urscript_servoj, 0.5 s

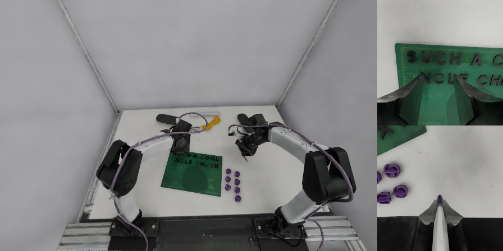R joints 12 95 66 -45 -20 -44, 319 -204 87, 21 38 -90, 86 -51 -2, 6. L joints -32 103 67 -24 -12 -24, 352 112 65, 50 -7 -86, -9 -100 3, 45. Camera -115 52 825, 64 3 -76, 1 -100 -3
servoj([0.2134, 1.6535, 1.1513, -0.7791, -0.3429, -0.7758]) # right
rq_move(237) # right
servoj([-0.5630, 1.7910, 1.1703, -0.4241, -0.2020, -0.4240]) # left
rq_move(130) # left

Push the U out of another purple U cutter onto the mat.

servoj([0.3131, 1.7740, 1.3221, -1.0311, -0.0994, -0.7424]) # right
rq_move(255) # right
servoj([-0.3258, 1.9680, 1.4415, -0.6388, -0.0929, -0.3276]) # left
rq_move(126) # left
